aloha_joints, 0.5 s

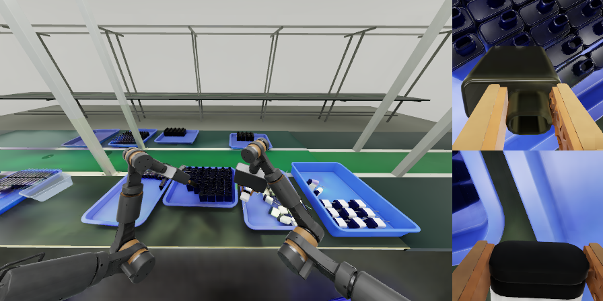R joints 159 -120 62 67 15 -125 -110, 507 -99 122, 11 8 -99, -36 -93 -11, 37. L joints -126 -108 115 -116 -7 118 -7, 550 198 150, 41 -39 -83, -50 -85 16, 17. Base. Camera 96 0 613, 85 0 -53, 1 -100 0
[-2.205, -1.883, 2.004, -2.031, -0.128, 2.054, -0.124, 0.23, 2.782, -2.100, 1.090, 1.171, 0.258, -2.186, -1.916, 0.51, 0.000, 0.000, 0.000]

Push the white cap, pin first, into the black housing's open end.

[-2.033, -1.845, 2.007, -2.206, -0.223, 1.860, 0.065, 0.00, 2.760, -2.157, 1.132, 1.187, 0.137, -2.183, -1.755, 0.00, 0.000, 0.000, 0.000]
